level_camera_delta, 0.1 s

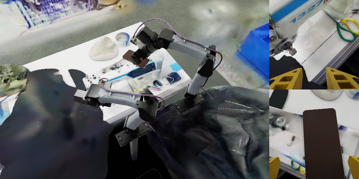R 24 804 722, -46 82 33, 62 3 78, 92. L -153 902 501, 14 80 59, 97 -1 -23, 28. Camera 1100, 0 85 52, 100 0 0

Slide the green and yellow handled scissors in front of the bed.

R512502470502513499501 L500500500500500500499
